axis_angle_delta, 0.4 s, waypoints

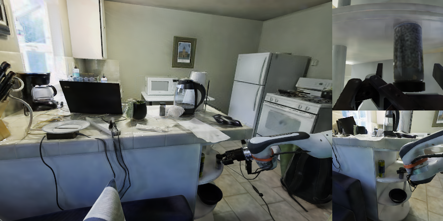R 647 -120 -252, 71 46 -53, -54 84 0, 76. Camera 44 669 337, 82 -50 -28, -51 -86 5

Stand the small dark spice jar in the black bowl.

position: 0.0 -0.1 0.0; rotation: -0.43 0.20 -0.88 0.2; gripper: 7.2
